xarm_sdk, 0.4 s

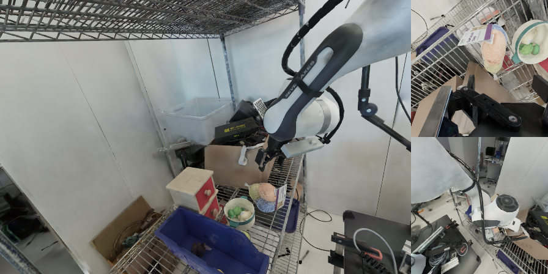R 585 -214 205, 33 -2 -95, 48 87 15, 88. Camera 358 331 612, 65 -66 -36, -75 -61 -23
arm.set_servo_cartesian([585.3, -214.0, 204.9, 171.1, 16.9, 148.5])
arm.set_gripper_position(845)

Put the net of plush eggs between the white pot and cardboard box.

arm.set_servo_cartesian([569.2, -206.7, 205.0, 172.0, 15.0, 147.7])
arm.set_gripper_position(849)
